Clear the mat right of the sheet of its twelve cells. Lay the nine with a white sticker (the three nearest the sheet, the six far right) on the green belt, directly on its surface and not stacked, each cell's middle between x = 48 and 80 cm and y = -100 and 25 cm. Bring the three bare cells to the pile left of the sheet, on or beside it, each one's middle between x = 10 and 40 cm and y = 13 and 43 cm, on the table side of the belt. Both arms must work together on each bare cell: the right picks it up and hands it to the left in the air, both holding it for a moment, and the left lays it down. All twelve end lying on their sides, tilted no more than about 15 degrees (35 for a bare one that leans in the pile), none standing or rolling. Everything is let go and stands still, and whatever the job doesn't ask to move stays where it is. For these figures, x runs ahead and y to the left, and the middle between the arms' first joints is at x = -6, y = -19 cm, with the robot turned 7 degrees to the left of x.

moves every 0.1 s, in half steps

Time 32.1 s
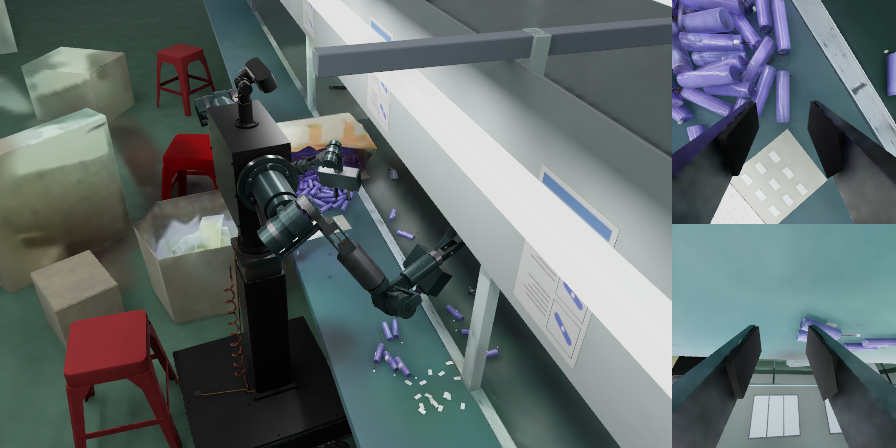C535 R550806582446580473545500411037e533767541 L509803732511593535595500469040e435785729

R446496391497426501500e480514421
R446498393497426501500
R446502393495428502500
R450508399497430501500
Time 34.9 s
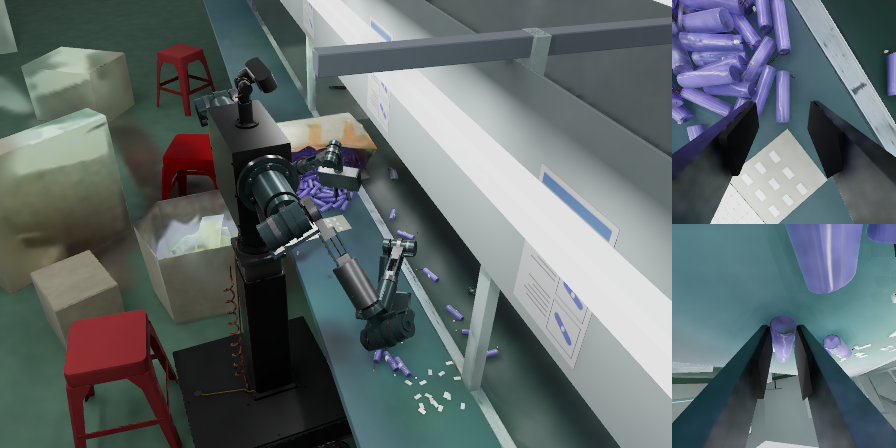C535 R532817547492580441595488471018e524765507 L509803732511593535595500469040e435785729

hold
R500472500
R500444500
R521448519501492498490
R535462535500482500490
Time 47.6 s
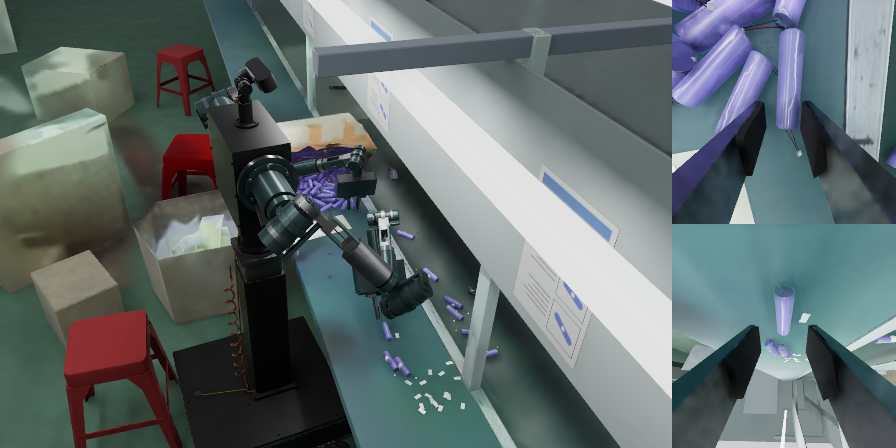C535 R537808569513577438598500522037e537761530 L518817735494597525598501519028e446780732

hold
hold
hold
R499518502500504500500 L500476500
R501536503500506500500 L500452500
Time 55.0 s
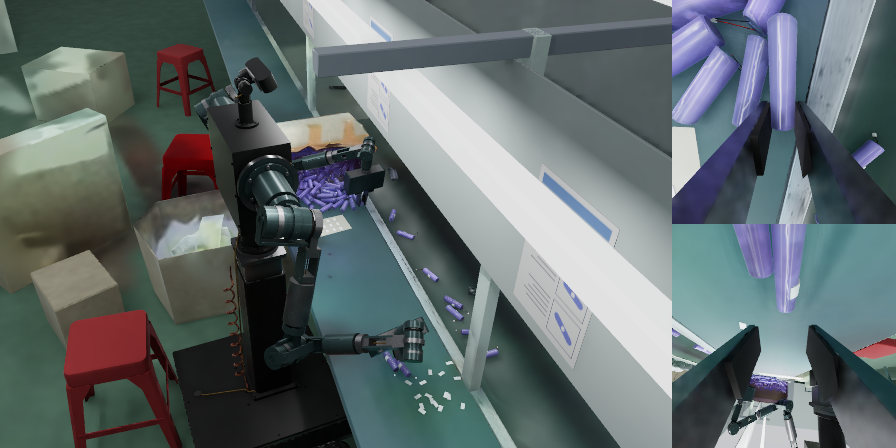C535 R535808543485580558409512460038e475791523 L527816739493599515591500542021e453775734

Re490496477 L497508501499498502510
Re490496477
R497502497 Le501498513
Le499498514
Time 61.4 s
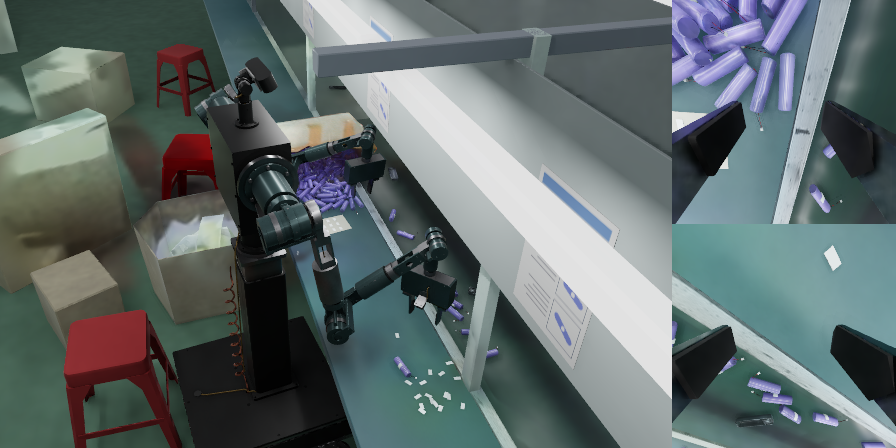C535 R564807566497600497421500561079e501786552 L526804739492599515591501542063e457771739

R442496385474542522500
R441494382475542525500
R441500389479540526500
R446506393482538525500
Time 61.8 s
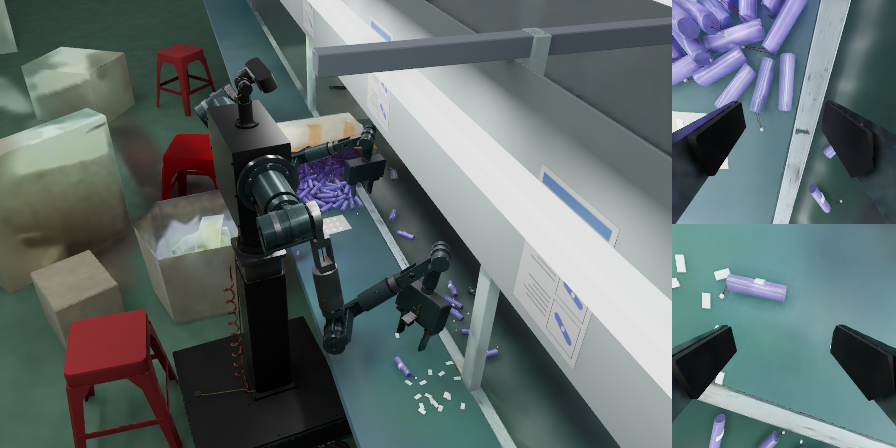C535 R551807541475596484443499582079e501787543 L526804739492599515591501542063e457771739

R458512417486530520500
R468516438490522515500
R483510467494512509500
R497502492
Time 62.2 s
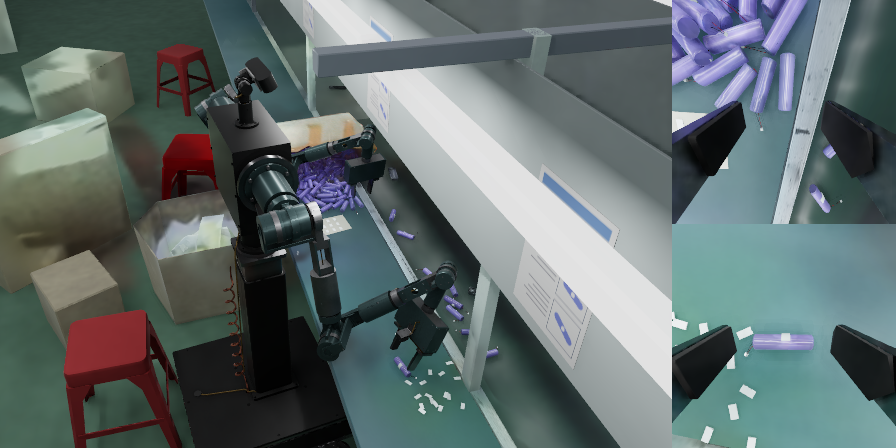C535 R545809529464591482456500590079e500788537 L526804739492599515591501542063e457771739

hold
hold
R500516500
R498534499500504500500
R498540499
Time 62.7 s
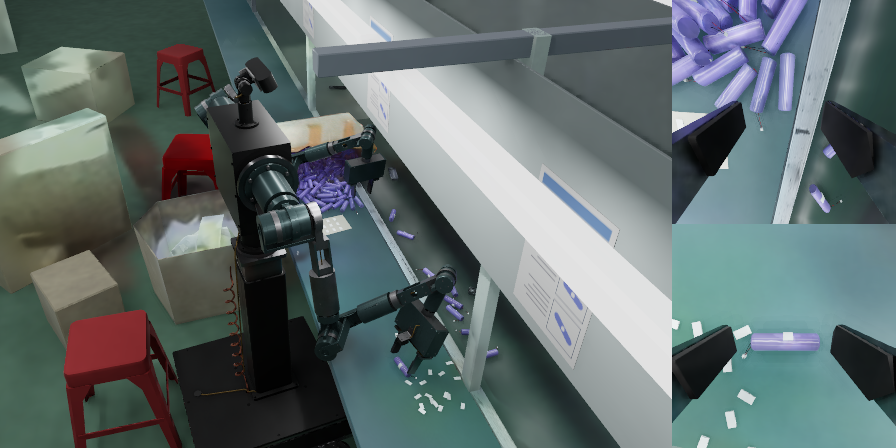C535 R546813529464592482457501590079e498788538 L526804739492599515591501542063e457771739

R497540501
R497524501500500500460
R497510501500500500460
R500504500500500500460
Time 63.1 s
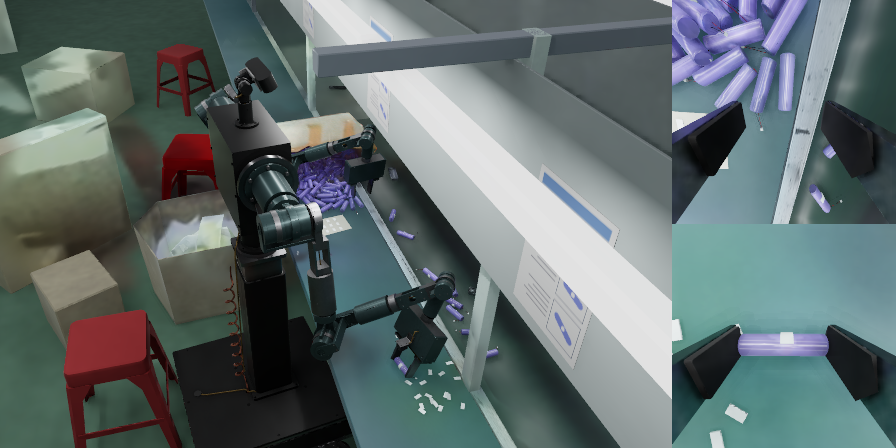C535 R546818529464592482457501590067e496789539 L526804739492599515591501542063e457771739

R500500500500500500460
R500500500500500500460
hold
R500472500
R500442500
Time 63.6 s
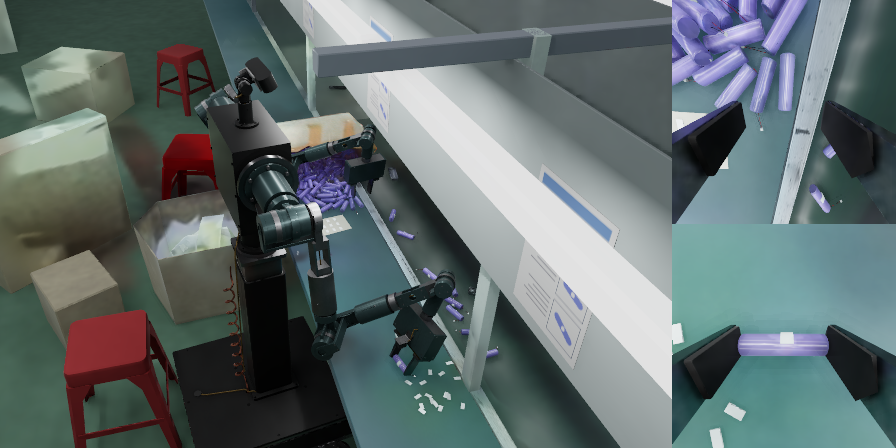C535 R545814530463591483457500590067e498788539 L526804739492599515591501542063e457771739

R528446511501486498490
R552460521500470500490
R581478534500452500490
R605492545501440498490
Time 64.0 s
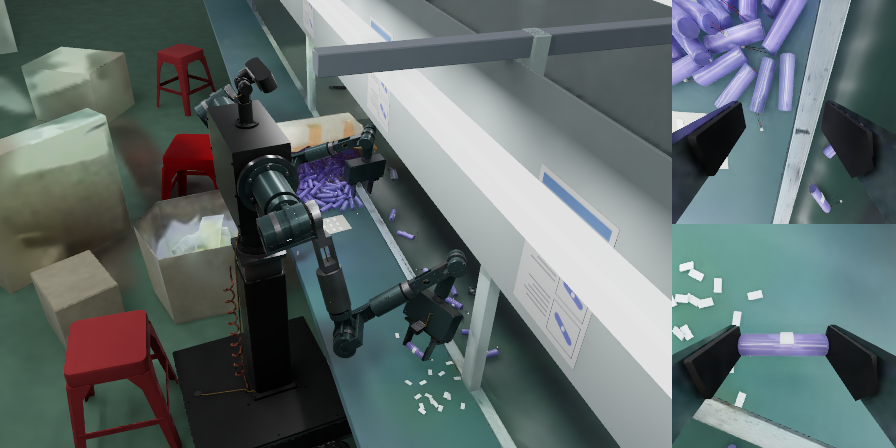C535 R558807535469591474434500575067e510784537 L526804739492599515591501542063e457771739

R613500551500436500490
R621504554498432499490
R620504556499432497490
R620504556500432500490
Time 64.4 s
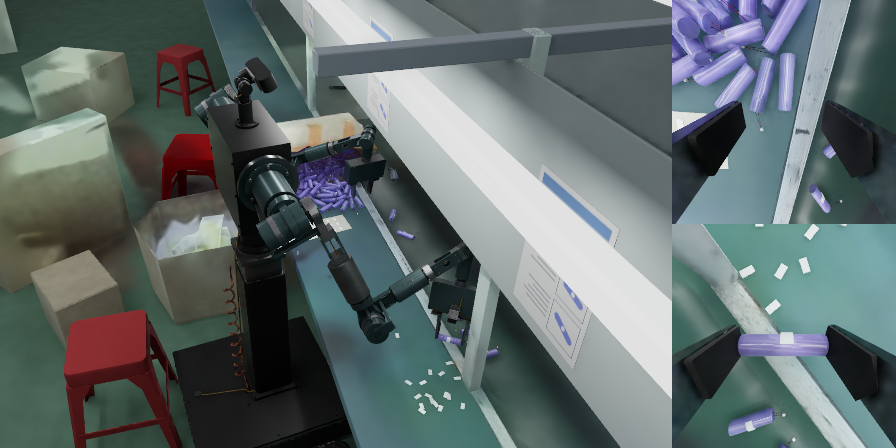C535 R584809547487591462405500532067e523776539 L526804739492599515591501542063e457771739

R617518552500434500490
R609536550500438500490
R585548540500452500490
R563558531500464500490
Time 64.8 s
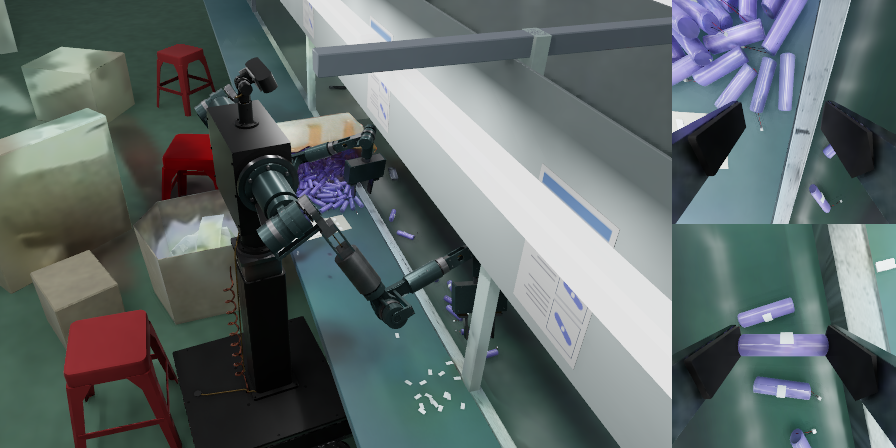C535 R606817556505591459400501490067e531769542 L526804739492599515591501542063e457771739

R530552516500482500490
R504544506
R497526501500500500514
R498508499499500502514
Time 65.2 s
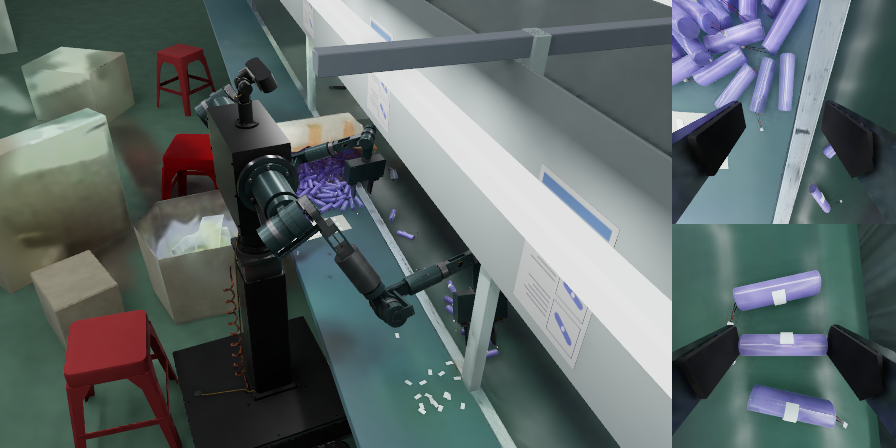C535 R608825557506591460401500485076e531770544 L526804739492599515591501542063e457771739

R500502500500500500508
Re494504509
hold
hold
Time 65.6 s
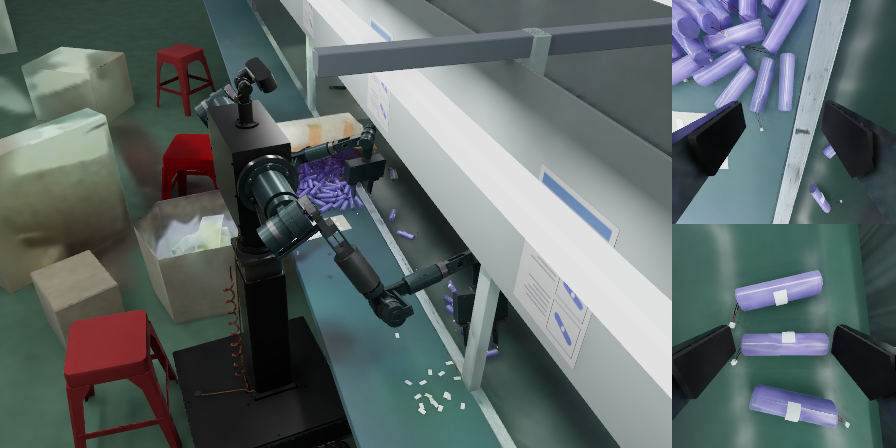C535 R608825558507591460401501485081e530770545 L526804739492599515591501542063e457771739

hold
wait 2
R500474500
R498448499
R502434501
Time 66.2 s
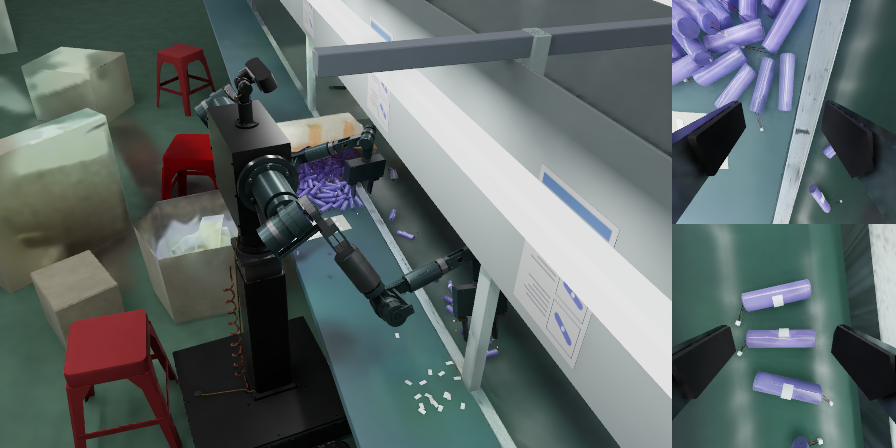C535 R607818558506591460401500485080e531769545 L526804739492599515591501542063e457771739

R503424499
R503434499
R504448500
R502466501
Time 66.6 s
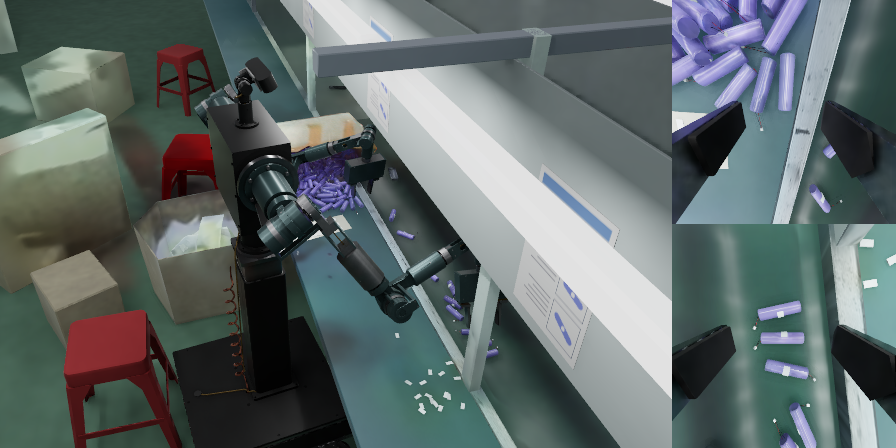C535 R608805558507591460401501485080e535766544 L526804739492599515591501542063e457771739

R502480501
R502490501
R503496499
hold
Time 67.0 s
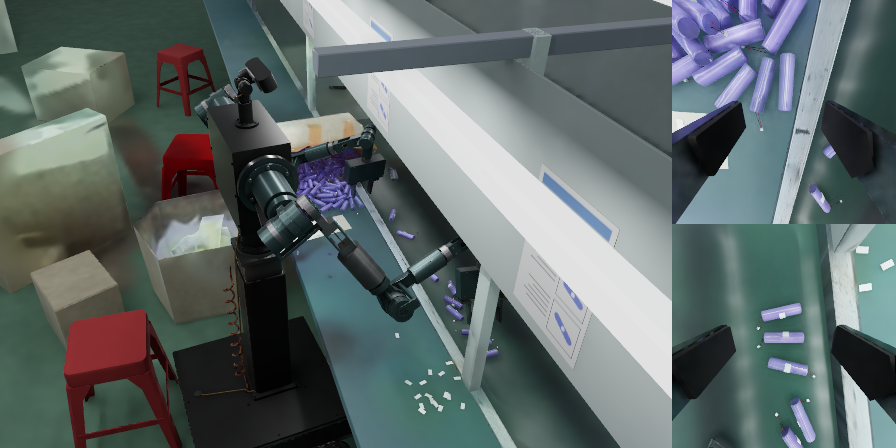C535 R608803558507591460401501485080e535765544 L526804739492599515591501542063e457771739

hold
hold
hold
hold
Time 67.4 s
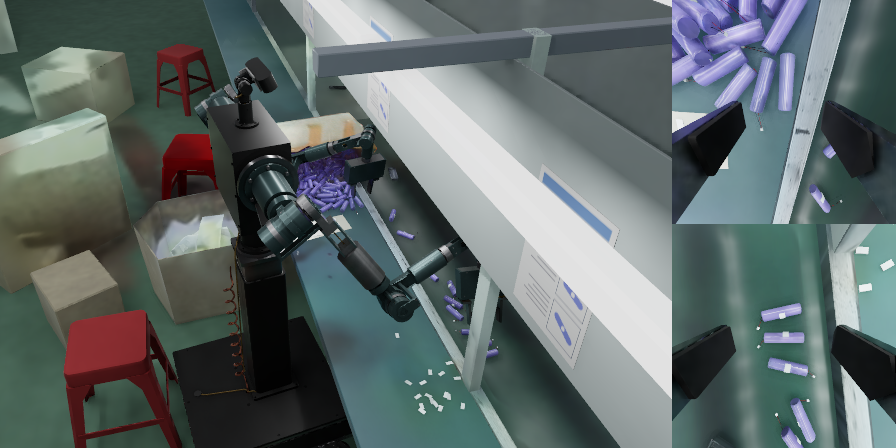C535 R608803558507591460401501485080e535765544 L526804739492599515591501542063e457771739

hold
hold
hold
hold
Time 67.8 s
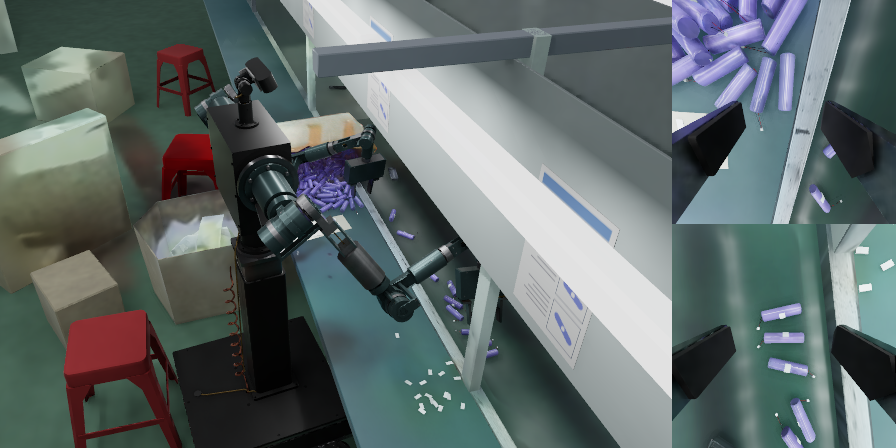C535 R608803558507591460401501485080e535765544 L526804739492599515591501542063e457771739

hold
hold
hold
hold
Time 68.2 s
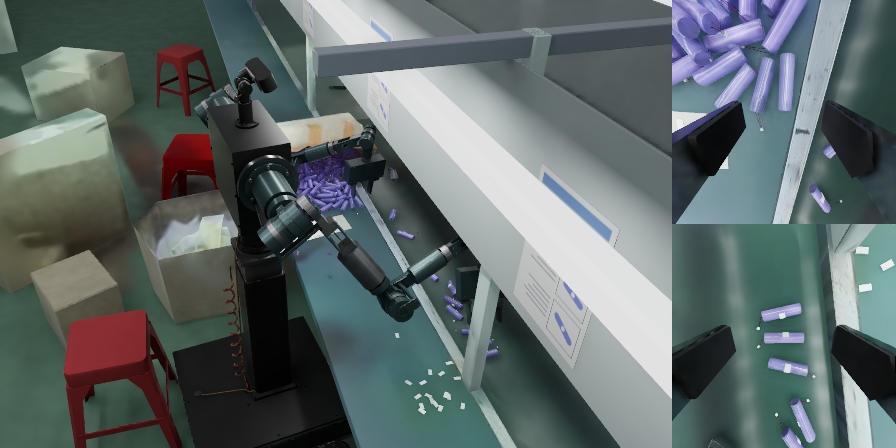C535 R608803558507591460401501485080e535765544 L526804739492599515591501542063e457771739

done
